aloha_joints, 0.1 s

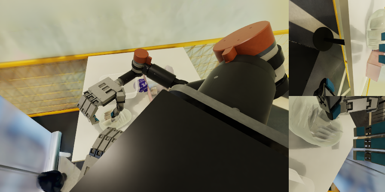R joints 135 -93 83 56 97 -78 95, 459 -184 99, 3 21 -98, -59 -78 -19, 50, tips -99 -59 140, -109 -125 141, -80 -139 137, -54 -155 134. L joints -85 -111 -65 33 -129 -70 -25, 285 -91 4, -6 -48 -88, 78 -57 26, 145, tips -106 36 147, -156 203 129, -126 221 127, -100 243 121. Torso joints 497. Base. Head -52 53. Camera 104 -51 690, 38 -47 -80, -79 -62 -1
[-1.476, -1.929, -1.142, 0.579, -2.246, -1.226, -0.430, 1.00, -0.106, 0.036, 0.147, -0.156, 0.203, 0.129, -0.126, 0.221, 0.127, -0.100, 0.243, 0.121, 2.353, -1.622, 1.452, 0.985, 1.699, -1.366, 1.655, 0.35, -0.099, -0.059, 0.140, -0.109, -0.125, 0.141, -0.080, -0.139, 0.137, -0.054, -0.155, 0.134, 0.497, 0.000, 0.000, 0.000, -0.907, 0.930]

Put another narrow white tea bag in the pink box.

[-1.476, -1.929, -1.142, 0.579, -2.246, -1.226, -0.430, 1.00, -0.106, 0.036, 0.147, -0.156, 0.203, 0.128, -0.127, 0.222, 0.126, -0.100, 0.244, 0.121, 2.364, -1.634, 1.453, 0.958, 1.697, -1.363, 1.642, 0.36, -0.099, -0.059, 0.140, -0.108, -0.125, 0.141, -0.080, -0.138, 0.137, -0.054, -0.155, 0.134, 0.497, 0.000, 0.000, 0.000, -0.906, 0.930]
